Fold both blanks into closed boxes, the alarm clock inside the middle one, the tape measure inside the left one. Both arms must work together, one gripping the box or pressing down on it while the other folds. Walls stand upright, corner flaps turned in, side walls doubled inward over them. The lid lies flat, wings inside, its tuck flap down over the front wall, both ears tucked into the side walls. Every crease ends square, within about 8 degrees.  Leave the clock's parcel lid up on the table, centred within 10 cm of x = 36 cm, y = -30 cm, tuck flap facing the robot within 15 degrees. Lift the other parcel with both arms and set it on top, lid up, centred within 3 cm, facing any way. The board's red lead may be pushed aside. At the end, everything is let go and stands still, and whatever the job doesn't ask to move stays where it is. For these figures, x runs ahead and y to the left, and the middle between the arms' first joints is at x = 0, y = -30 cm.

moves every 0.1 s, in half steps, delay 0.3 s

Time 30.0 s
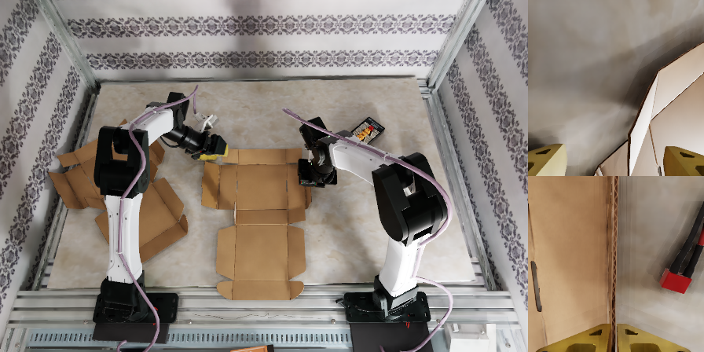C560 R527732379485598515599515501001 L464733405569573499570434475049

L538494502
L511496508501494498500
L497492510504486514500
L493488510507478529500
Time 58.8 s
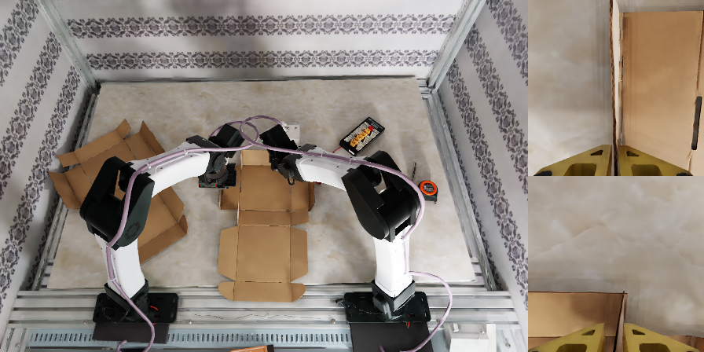C560 R511725403502578562600499497008 L466730380497596527600504498001

R522554446419498491500 L485506494497496505500
R523548444419496491500 L487506495497496505500
R526542439421496492500 L485506494497496505500
R528538435422496490500 L485506494497496505500
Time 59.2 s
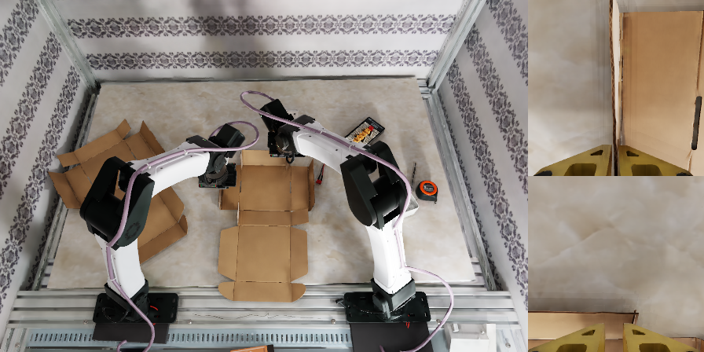C560 R510725405501590544600501497008 L466730380497596527600504498001

R527536433422494490500 L485506494497496505500
R528534431422492490500 L485506494497496505500
R530534436442492489500 L487506495497496505500
R531532442463494489500 L485506494497496505500
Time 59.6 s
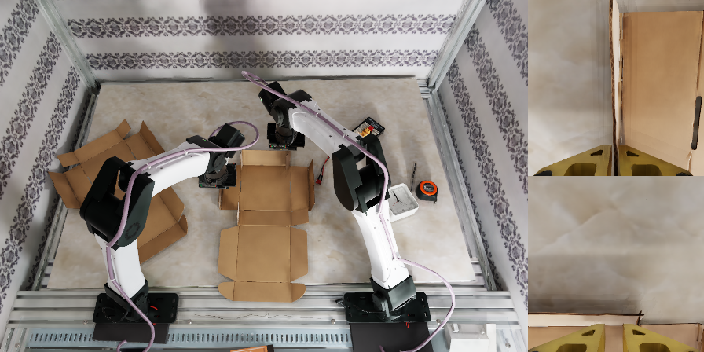C560 R510726406500598520600501496008 L466730380497596527600504498001

R529528441472494489500 L485506494497496505500
R520520454477494492500 L485506494497496505500
R513504466484494496492 L487506495497496505500
R513502466484494496492 L485506494497496505500
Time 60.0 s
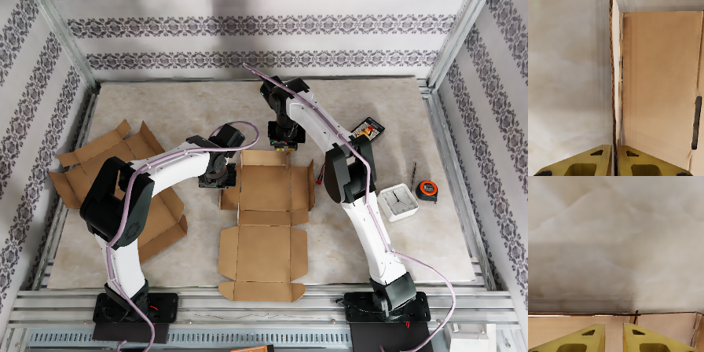C560 R511729404501600503600499497008 L466730380497596527600504498001

R513502466484494496500 L485506494497496505500
R513502466484494496500 L485506494497496505500
R514502469487494495500 L485506494497496505500
R511502467503496495500 L487506495497496505500
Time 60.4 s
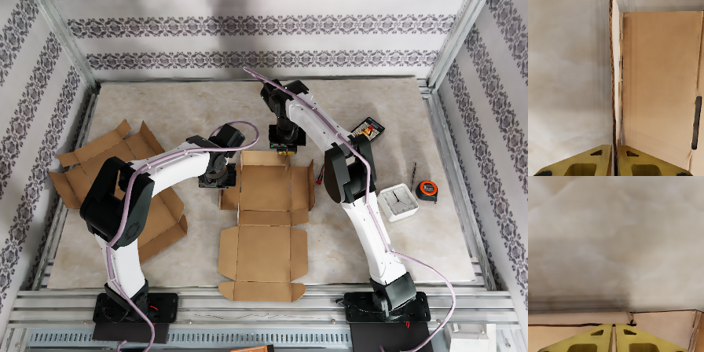C560 R511730403502600501600498497000 L466730380497596527600504498001

R506500467522496496500 L487506495497496505500
R500500479536498497500 L487506495497496505500
R488498514551500498500 L487506495497498505500
R477492542562502504500 L487506495497496505500
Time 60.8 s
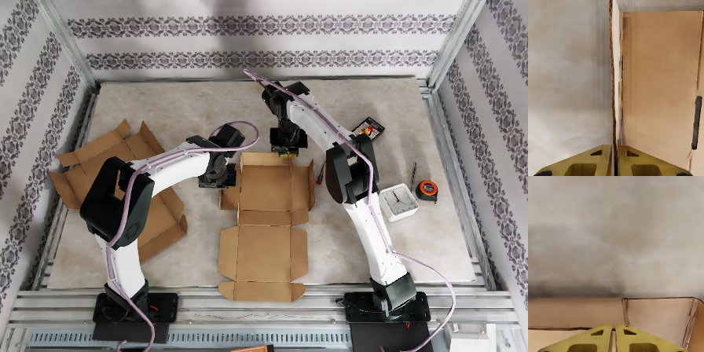C560 R514730396503600497600497500000 L466730380497596527600504498001

R476484549565504505500 L487506495497498505500
R476478549564506507500 L487506495497498505500
R474474552566508508500 L487506495497496505500
R475476550566508508500 L487506495497498505500
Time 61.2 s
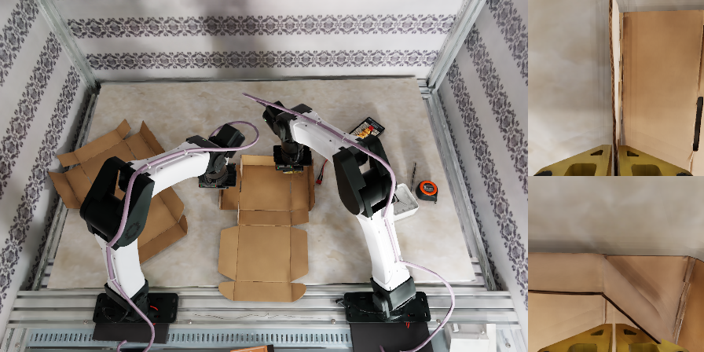C560 R516733389507599508600493503000 L466730380497596527600504498001

R475476546566508508500 L487506495497498505500
R475472546565508510500 L487506495497498505500
R475468548565508510500 L487506495497498505500
R474464549567508511500 L487506495497498505500
